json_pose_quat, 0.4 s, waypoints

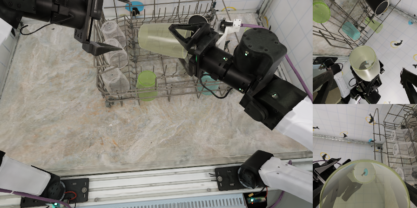R 289 -79 329, 72 69 -9, 6 -19 -98, 74. L 314 47 357, 20 -81 -55, 65 -31 70, 95. Camera -48 -4 686, 44 -4 -90, -8 -100 0
{"right": {"position": [0.289, -0.079, 0.329], "rotation": [0.594, -0.703, 0.228, -0.319], "gripper": 0.074}, "left": {"position": [0.314, 0.047, 0.357], "rotation": [0.466, 0.807, 0.355, -0.078], "gripper": 0.095}}

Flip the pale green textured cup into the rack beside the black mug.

{"right": {"position": [0.291, -0.069, 0.357], "rotation": [0.641, -0.651, 0.227, -0.337], "gripper": 0.053}, "left": {"position": [0.306, 0.047, 0.383], "rotation": [0.510, 0.789, 0.334, -0.082], "gripper": 0.096}}
